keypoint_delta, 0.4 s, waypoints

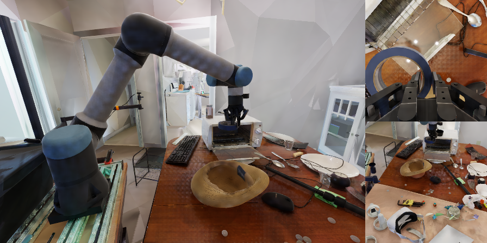R 279 246 773, 4 100 -5, 76 -6 -65, 19. Camera 492, -1 27 96, 100 5 0

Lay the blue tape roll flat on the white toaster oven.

R466446673517498490493500518
